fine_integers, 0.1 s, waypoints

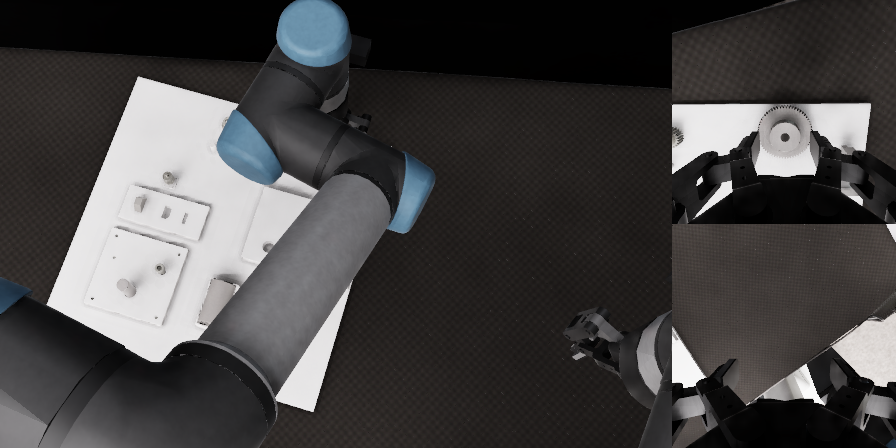R 328 -247 310, -1 -1 -100, -64 -77 1, 85. L 676 58 52, 0 0 -100, -25 -97 0, 48. Camera 239 20 1111, 28 1 -96, 4 -100 0
32811,-24738,31046,29447,-10578,-120,8491,67580,5826,5150,-31131,3995,-72,4806

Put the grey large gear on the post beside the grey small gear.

32809,-24738,31039,29446,-10578,-122,8495,67539,5777,3841,-31145,3987,-101,4758
